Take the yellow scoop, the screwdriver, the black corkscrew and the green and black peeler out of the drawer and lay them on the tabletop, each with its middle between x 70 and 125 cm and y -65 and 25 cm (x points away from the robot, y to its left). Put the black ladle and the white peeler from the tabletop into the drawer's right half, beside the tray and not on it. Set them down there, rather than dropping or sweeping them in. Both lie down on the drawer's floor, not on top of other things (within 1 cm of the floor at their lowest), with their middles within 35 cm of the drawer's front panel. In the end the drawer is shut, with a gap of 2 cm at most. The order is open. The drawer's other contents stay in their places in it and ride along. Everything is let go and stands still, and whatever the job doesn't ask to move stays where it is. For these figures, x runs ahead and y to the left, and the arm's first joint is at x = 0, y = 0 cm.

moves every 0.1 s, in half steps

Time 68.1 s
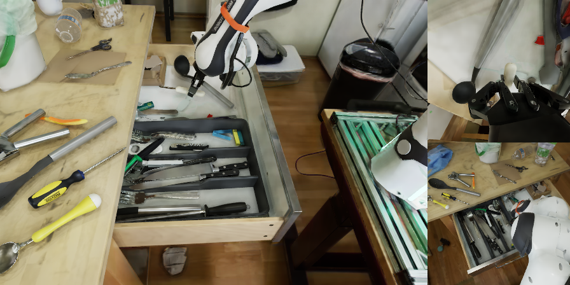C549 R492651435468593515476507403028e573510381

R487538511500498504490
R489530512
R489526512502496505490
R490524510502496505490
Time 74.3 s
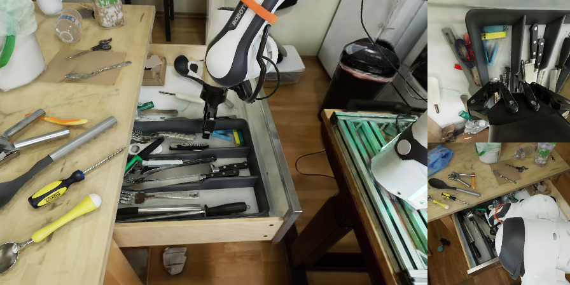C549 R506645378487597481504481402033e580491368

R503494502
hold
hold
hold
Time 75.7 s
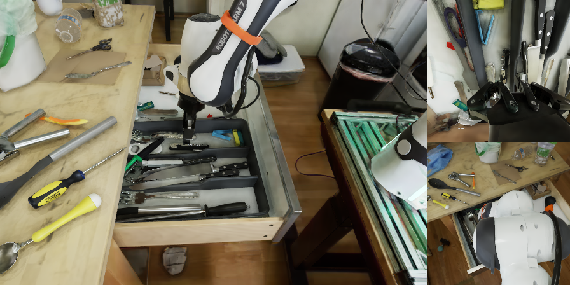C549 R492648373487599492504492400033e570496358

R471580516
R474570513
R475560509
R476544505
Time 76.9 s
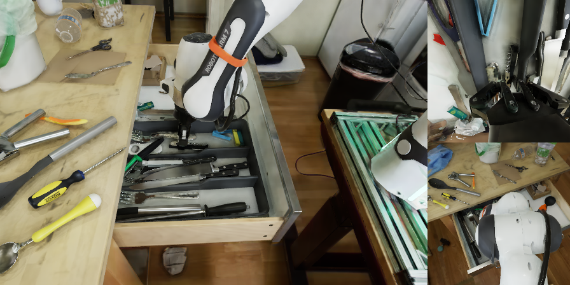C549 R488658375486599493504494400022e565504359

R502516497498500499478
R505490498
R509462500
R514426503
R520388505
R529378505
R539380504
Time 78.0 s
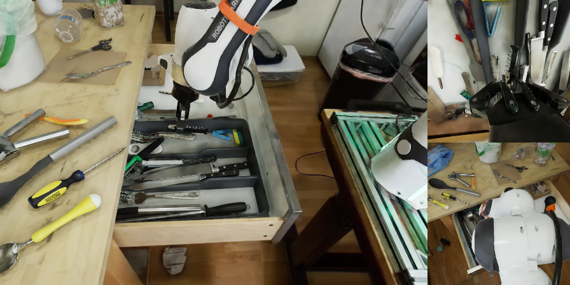C549 R487641377485599494504494400022e572494357

R531484494
R524482498
R514482499
R507486499
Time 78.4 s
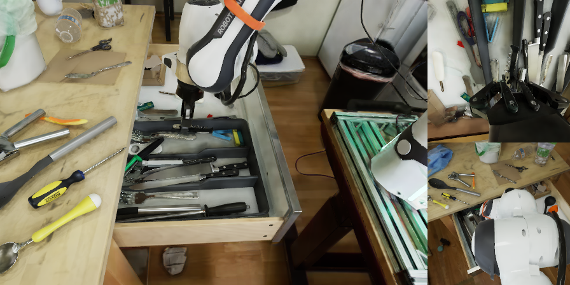C549 R491639377487599493504493400022e574491357

R501494498
hold
R497504498
R495506497
R494506499
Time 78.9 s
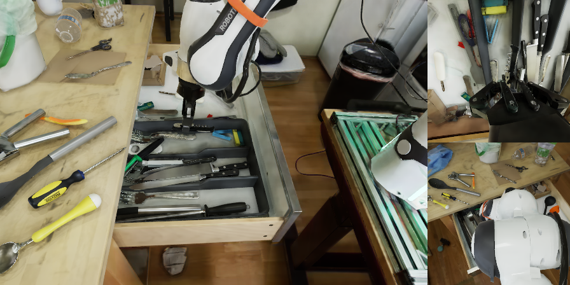C549 R491638376487599493504493400022e575490356

R496506500
R495506502
R496506503
R496506503
R495504502
R495504502
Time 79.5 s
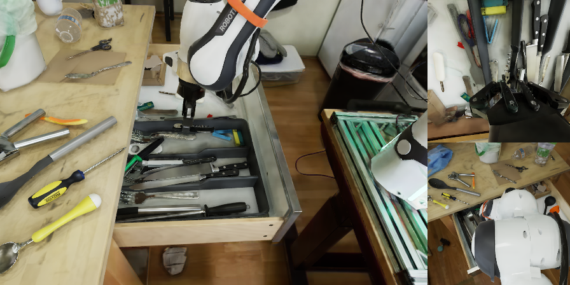C549 R492638376487599492504493400022e575490357

R495502502
R493502501
R495502502
R495500502
hold
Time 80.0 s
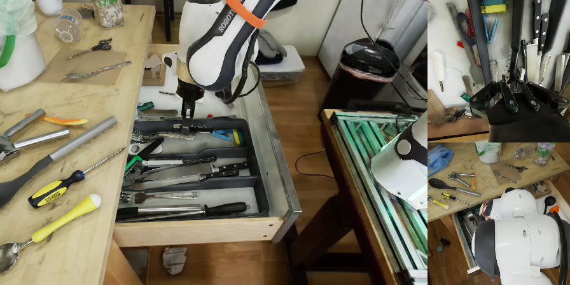C549 R491639376487599492504493400022e575491357

hold
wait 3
R502474501
R504448500
R507404499
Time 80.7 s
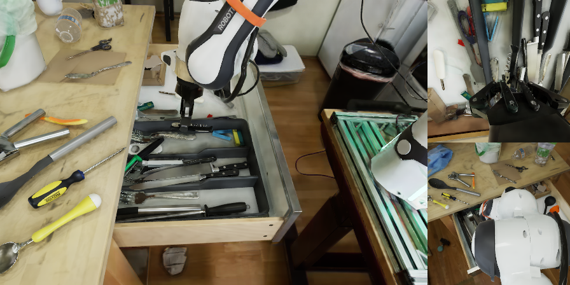C549 R490637377486599493504493400022e576490356

R514364499
R523336497
R528322495
R514328487
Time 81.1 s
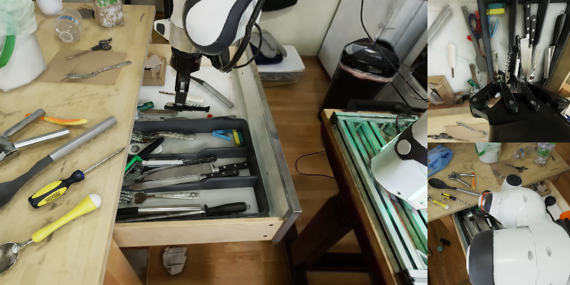C549 R487616378485599492505493400022e585481353

R497338480500500496490
R471378474500496496490
R448414471500494496490
R432444471500492496490
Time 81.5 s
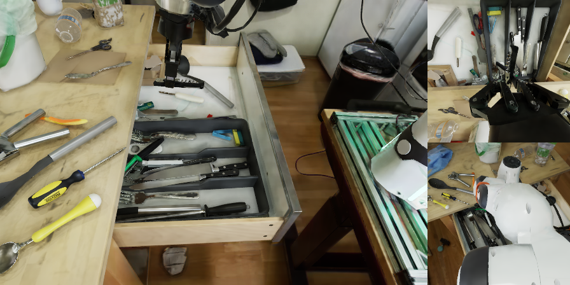C549 R482597375484598492508494400022e591476349

R447472480498494495490
R437490481498494495490
R427502482498494495490
R413506479498492495490
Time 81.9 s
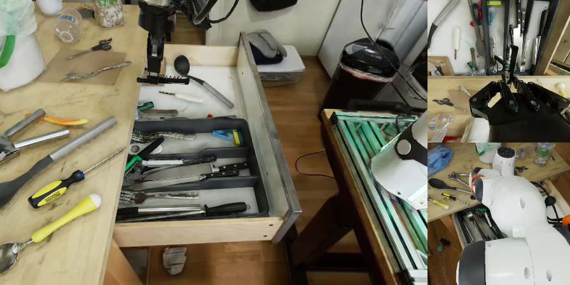C549 R472594372485598492512493401022e587479349

R427506479500494496490
R420506478500494496490
R417504476500494496490
R407502473498492495490
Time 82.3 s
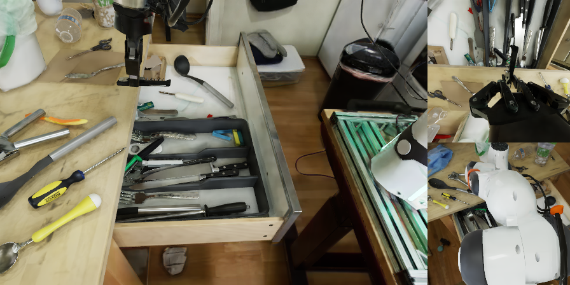C549 R463594370485599492515494401022e580484350

R425502478498494495490
R420508478498494495490
R416514478500494496490
R406516475500492496490
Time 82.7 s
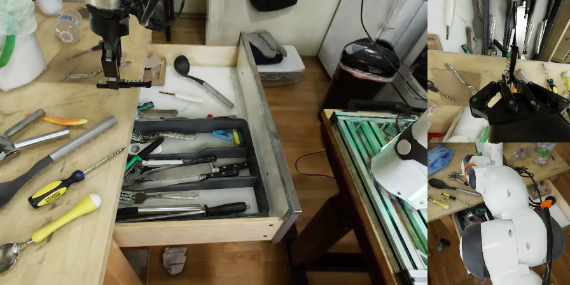C549 R450595367486599491519493402022e571493351

R423514477500494496490
R429532479
R439544482
R444552482
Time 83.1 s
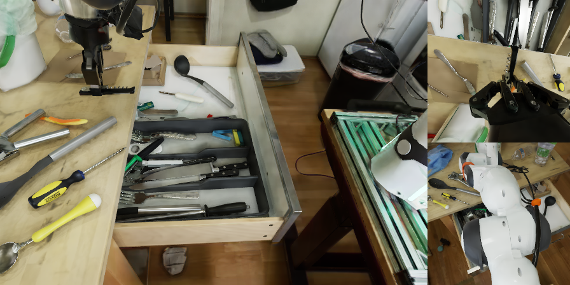C549 R441600365487599490521493403022e564503351

R458540485
R467536486
R476530486
R482526487
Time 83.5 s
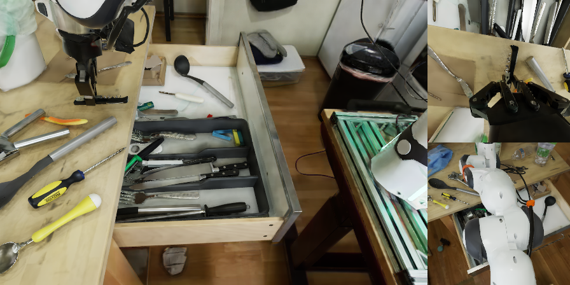C549 R436606364487599490521493403022e559511351

R485524487
R489518487
R493514487
R496514486
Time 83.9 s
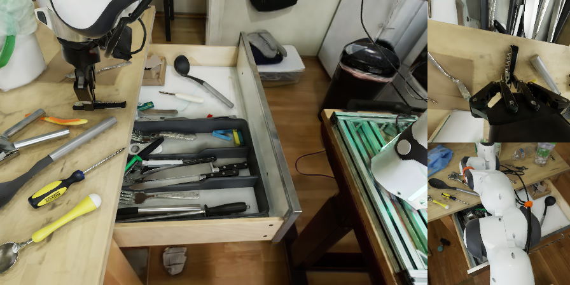C549 R434610364487599490521493403022e558514351

R498514487
R500514488
R500510488
R500508488
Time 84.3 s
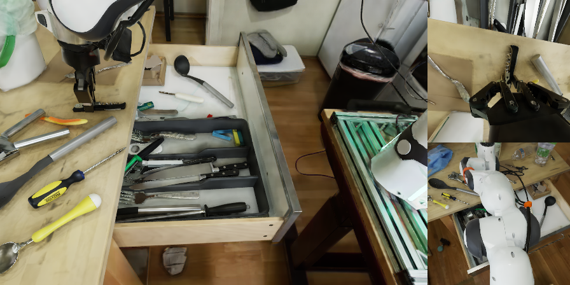C549 R434611364487599490521493403022e557515351

R501510489502498497514
R502512488502498497514
R502512488502498497514
R502512488500498496507
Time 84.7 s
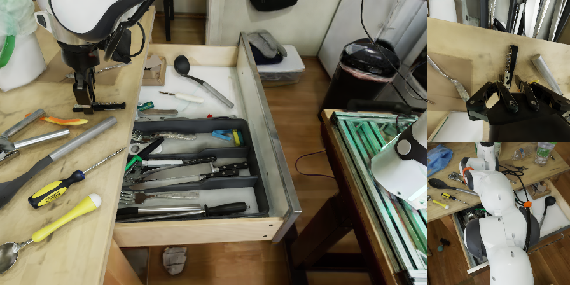C549 R434611364487599490521493403036e557516351

R503510490
R503510490
R506510490
R506510490
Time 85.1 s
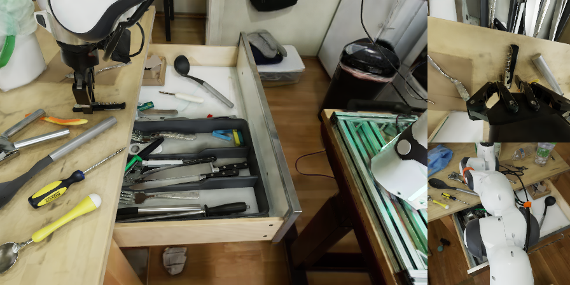C549 R433611364487599490521493403036e557516351

R506510490
R506510490
R505510491
R504510493
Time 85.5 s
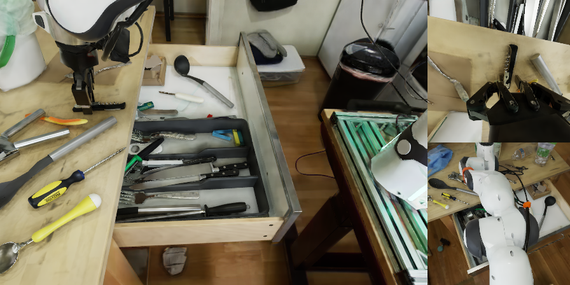C549 R433611363488599490522493403036e557516351

R506510494
R505510496
R505510496
R505510496
R505510496
R505510496
R505510496
R505510496
R505510496
R505484496
R506460497
R520422502500500500522
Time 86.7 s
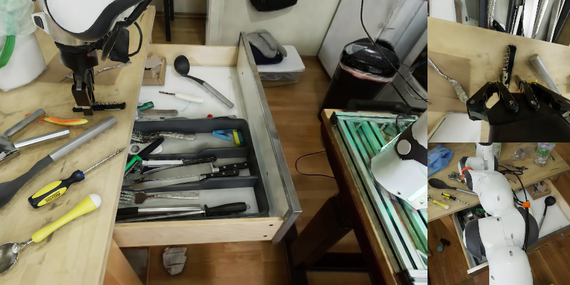C549 R434611363489599490522493403036e556517351

R530384508501498503522
R560390515501490507519
R590414519501482510510
R615446521500476512500
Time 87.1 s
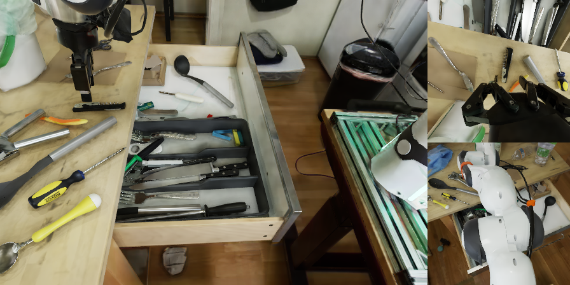C549 R438600365487599491527495404058e562507351

R628470517498474515500
R634480511497472517500
R638482507497472517500
R610478500497480514500
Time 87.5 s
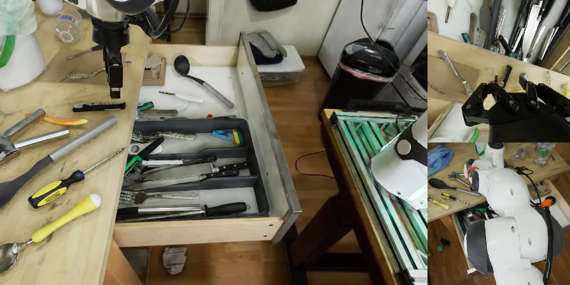C549 R451601368483598489538496408058e571493353

R608476499497480514500
R607478501497478517500
R613480506499476518500
R593480506500482516500
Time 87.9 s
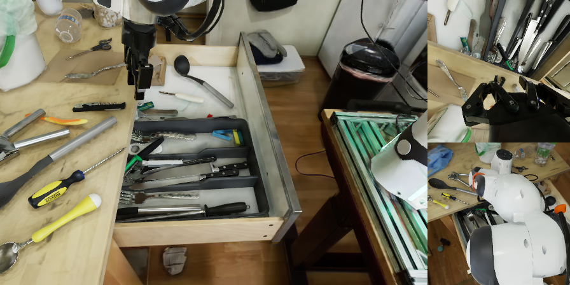C549 R464602369480597486547497412058e580486354

R594486509502480517500
R594494509501476519500
R597504511502472522500
R591522517502468524500
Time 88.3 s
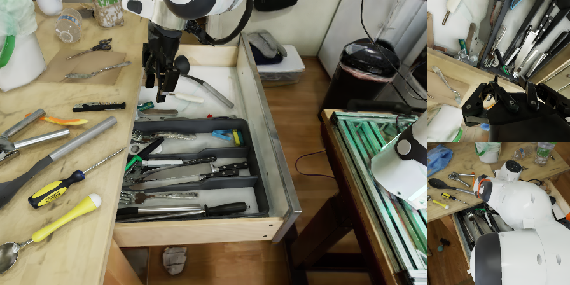C549 R473604370476596483556499417058e585481355

R582538521503464527500
R564530517503470523500
R537542516504470521500
R510552515505470524500
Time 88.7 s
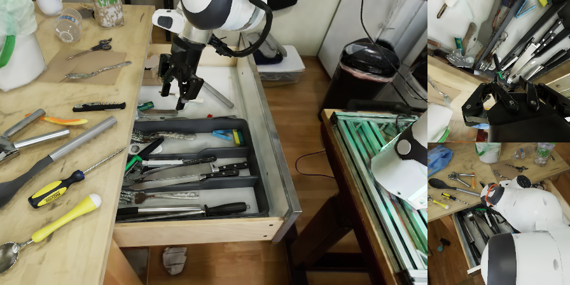C549 R483612373471593478568504427058e589480359

R491560511505470524500
R479574513503474523500
R469578515503476520500
R458580518503476520500
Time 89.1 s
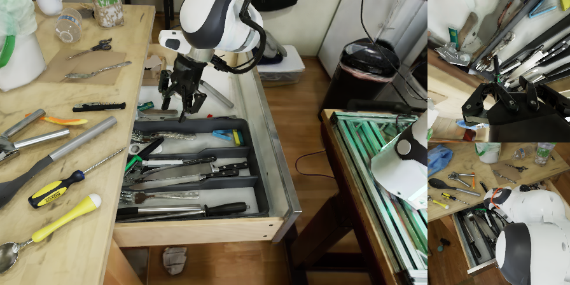C549 R483624372468591474578510438058e584487366

R461552517502484517500
R458548513502486517500
R459540511503488515500
R462536511503490515500
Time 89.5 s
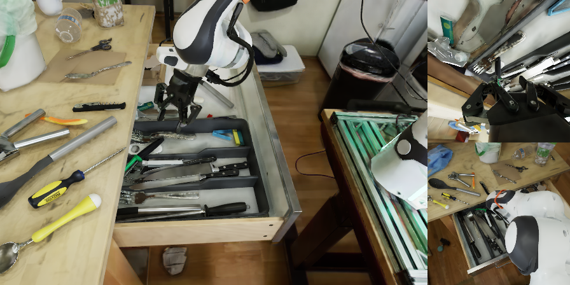C549 R478636372466589470583513445058e579496374

R465532510504492514500
R470526513505492512500
R476512514503494511500
R479506513504496509500
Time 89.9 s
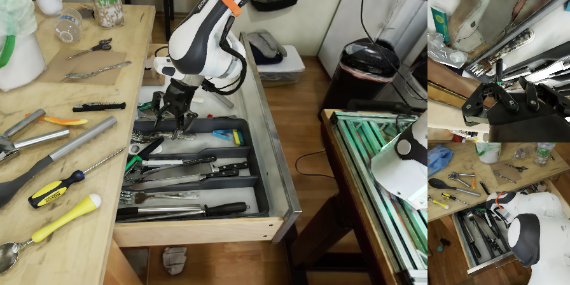C549 R476642372465588468584515448058e576502377

R481502514504498509500
R481502513505498507500
R482502511505498507500
R482502511507498508500
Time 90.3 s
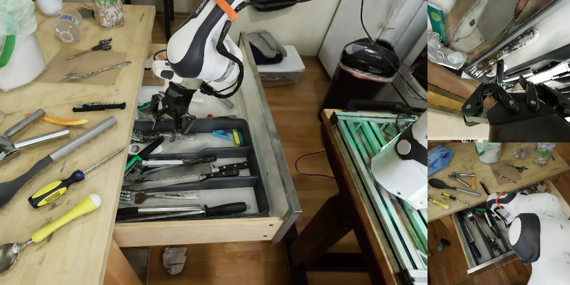C549 R474644371464588468584515447058e574505378

R482502511508498507500
R485498510508498507500
R487494511506498506500
R488490514506498506500
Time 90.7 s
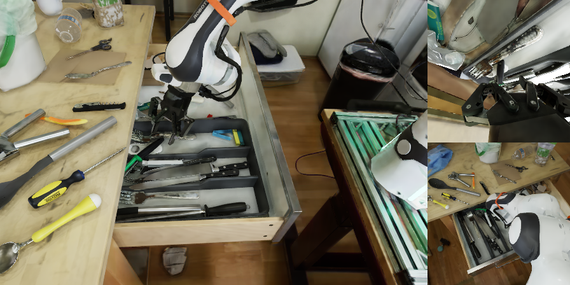C549 R473646371464588468584515448058e573507378

R489486515506498506500
R491486516508498507500
R492486514506498506500
R496486511506498506500
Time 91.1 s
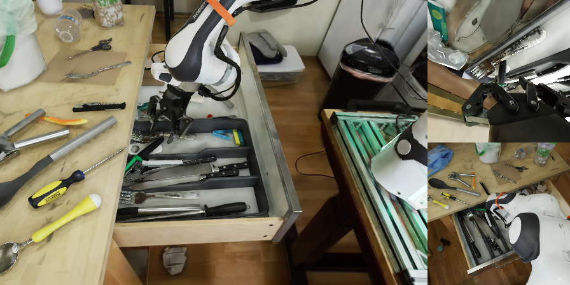C549 R472646372463587469584517448058e573507378

R499488506
R503490504
R505492503
R508494502
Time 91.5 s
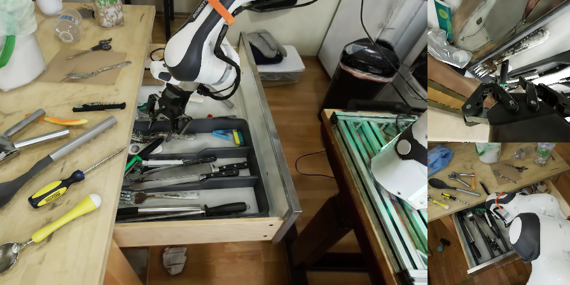C549 R471645373461587470584520449058e574507378

R509496500
R508496498
R506498497
R506498497
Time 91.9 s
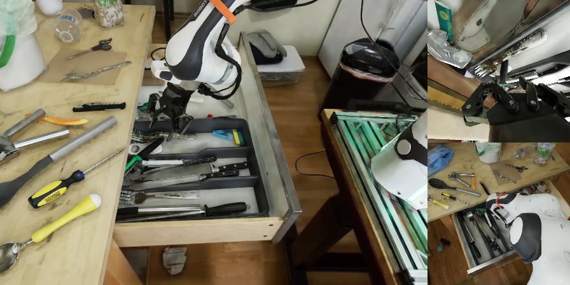C549 R472644373461587470584520449058e574507379

R504498497
hold
hold
hold
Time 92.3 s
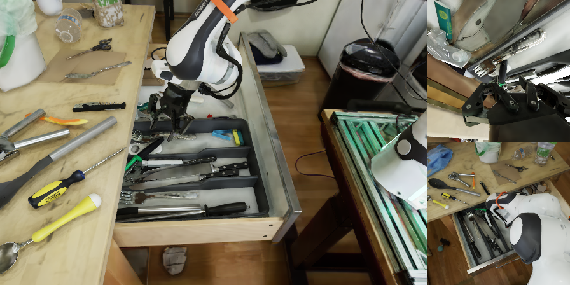C549 R473644372462587470584519449058e574506378

hold
hold
R484518496498504499478
R470534492498506499478
R468536491498506499481
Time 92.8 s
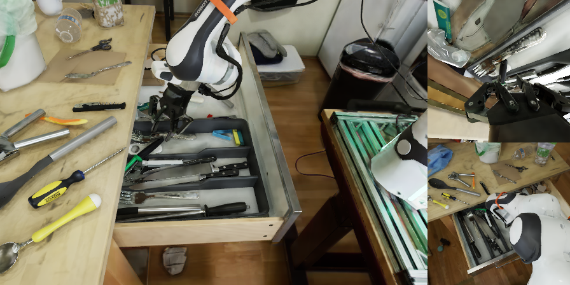C549 R472645372462587470584519449041e574507378

R462546490500506500491
R461552492
R464550494
R465550497
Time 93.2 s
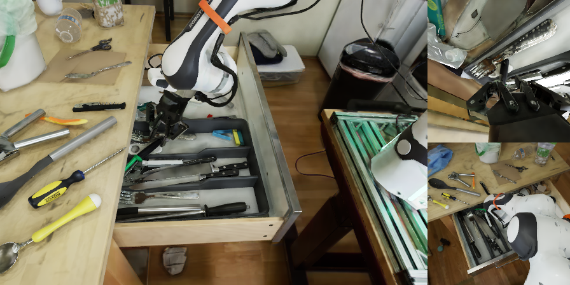C549 R470649369461587470584519449036e571510378

R469546498
R472540500
R474538501
R474536501
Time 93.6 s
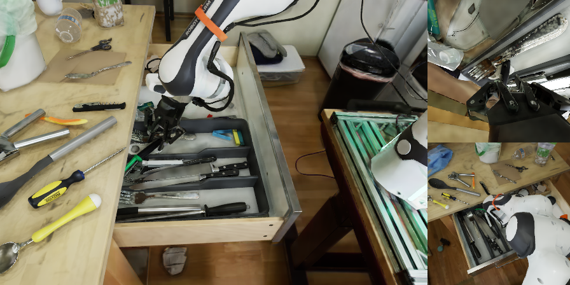C549 R468652369461587470583520448036e569514378

R475536500
R477534501
R480528503
R482524504
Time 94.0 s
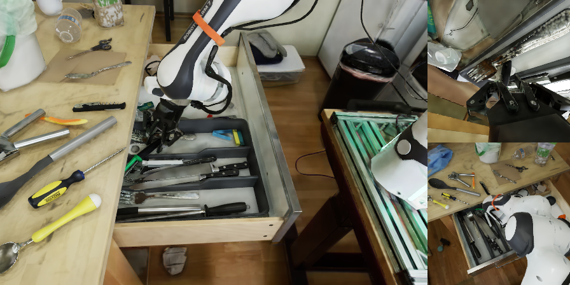C549 R467654368461587470583520448036e568516378

R484522505
R484520505
R485520506
R487518502
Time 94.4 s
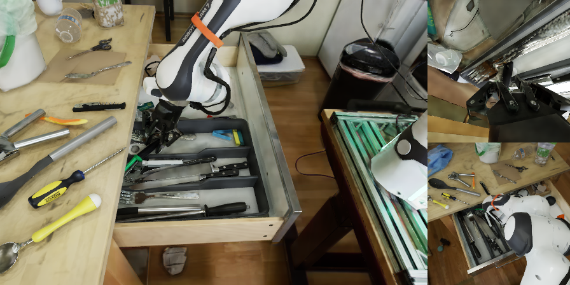C549 R466655369461587471583519448036e567517377

R490516501501502498464
R493512501500502500464
R497510501500500500467
R502510501498500499474
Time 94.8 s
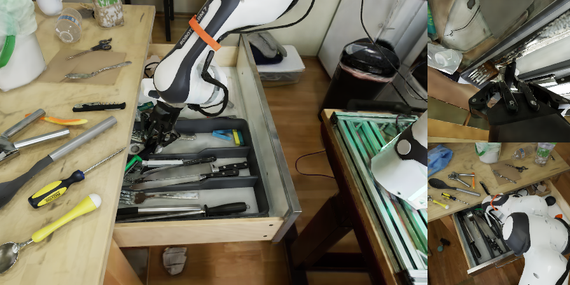C549 R464656368461587471583520447025e566518377

R502510501498500499475
R502510501498500499475
R502510501
R502510501
R502510501
R502510501
R502510501
R502510501
R502510501
R502510501
R502510501
R505494498
R507480495
R520462493
R533444491
R567426494
R600410497
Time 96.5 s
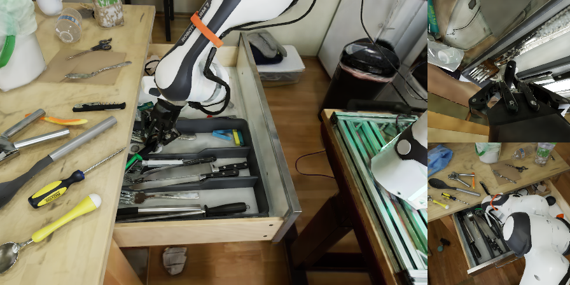C549 R465653368461587471582520447025e567516377

R623410502
R637418506
R638426507
R615442500
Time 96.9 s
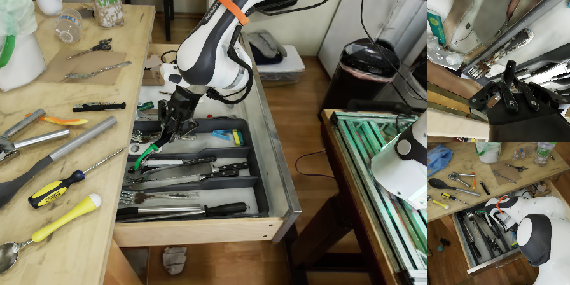C549 R479644371460587471581519445025e578504382

R611442498
R608438496
R613430499
R598438500504496500490
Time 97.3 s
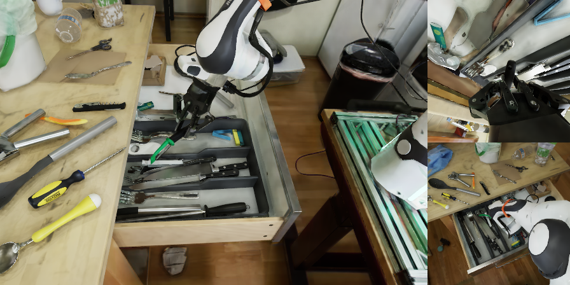C549 R490638371460587470581518445025e588497384

R595408503504504500490
R590380500504512500490
R577346497504518500490
R568378497505512498490
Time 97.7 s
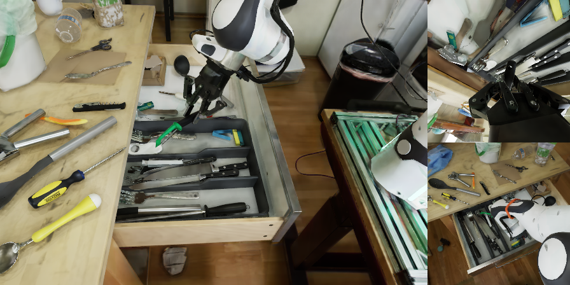C549 R495623373455585473576520438025e599486380

R566376496505516496490
R545376493501524494490
R524360495501532494490
R496384500502532492490
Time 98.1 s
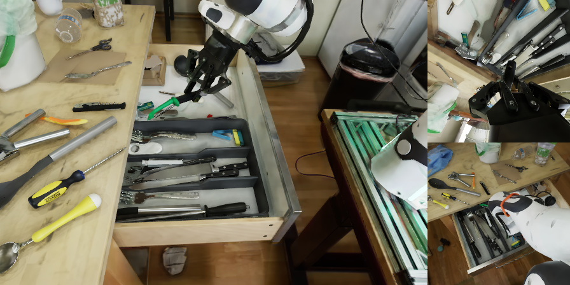C549 R495603373451584478567520429025e607475367

R477414501504528493490
R460438498503526495490
R469464498500518496490
R458482506500516496490
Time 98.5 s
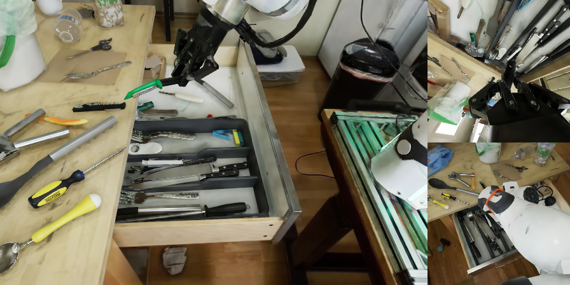C549 R487593372449585484558520421025e607471357

R445494513500518496490
R427498512501518498490
R436504503500514500490
R428506501497514501490
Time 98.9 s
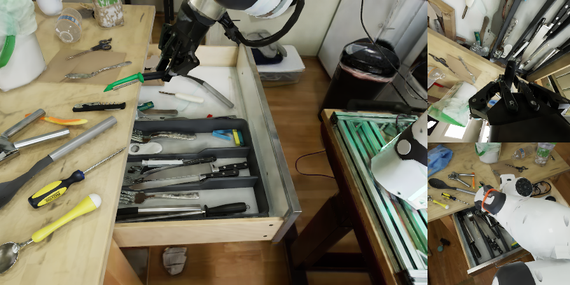C549 R478592374449585490551520416025e601474358

R424508505497516501490
R413506508497518501490
R427504507499514502490
R424504505499514502490
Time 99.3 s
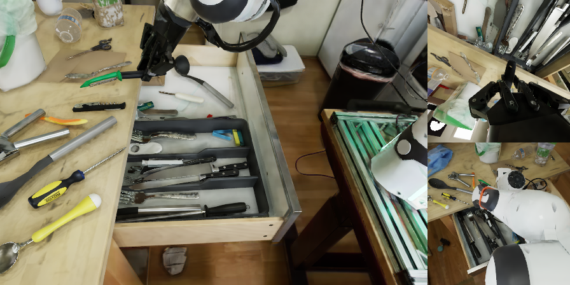C549 R466592374448585493544520412025e593478359

R419504510499514502490
R409502511499516502490
R426502509499512502490
R424506508497514501490
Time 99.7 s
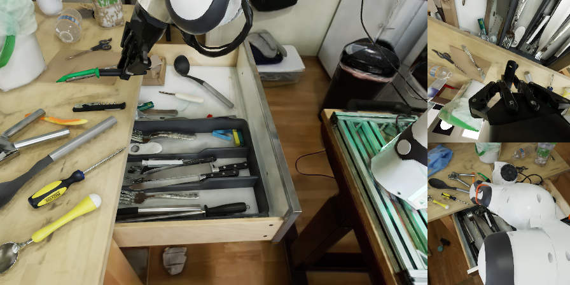C549 R454592375446584497536520409025e585483358

R421510511498514499490
R413512513498516499490
R428512510499512497490
R432530510497510496490
